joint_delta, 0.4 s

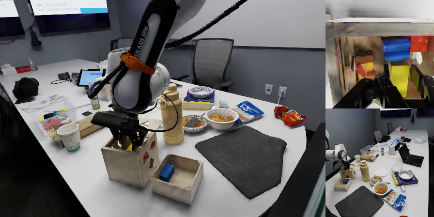R joints 32 43 -5 -109 6 160 85, 575 292 94, 11 6 -99, 89 45 12, 37. Camera 68 550 495, 69 -59 -42, -68 -73 -9

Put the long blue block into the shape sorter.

R510420490441492477504501
